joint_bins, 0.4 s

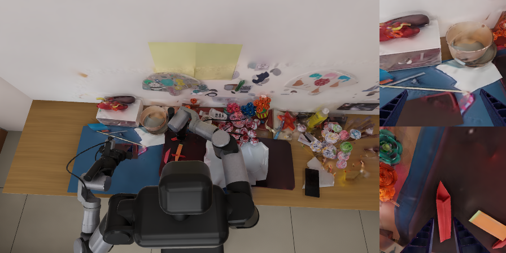R joints -88 -15 82 -50 -87 69 39, 427 29 29, 3 1 -100, -96 -27 -3, 29. L joints 24 35 27 -142 55 58 97, 349 325 180, 80 -20 -56, -25 -97 -1, 103. Camera 7 -46 1308, 35 1 -94, -3 -100 -2

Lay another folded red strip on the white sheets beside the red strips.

129 130 128 132 128 127 126 73 128 128 128 128 128 128 128 255
